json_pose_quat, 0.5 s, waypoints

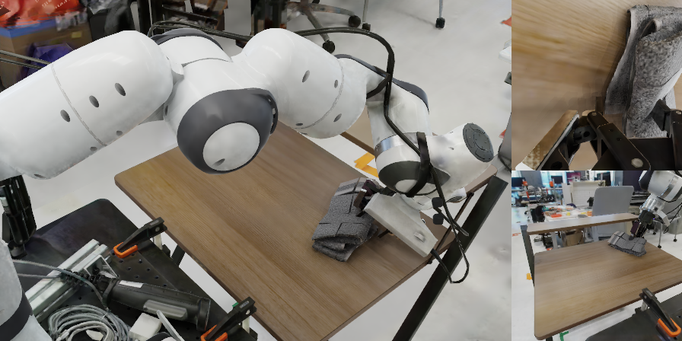R 704 -81 34, -3 50 -86, -40 79 47, 56. Camera -54 -644 895, 49 61 -62, 78 -63 0
{"arm": {"position": [0.704, -0.081, 0.034], "rotation": [0.039, -0.199, 0.944, 0.259], "gripper": 0.056}}

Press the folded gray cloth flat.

{"arm": {"position": [0.706, -0.079, 0.034], "rotation": [0.041, -0.197, 0.944, 0.260]}}
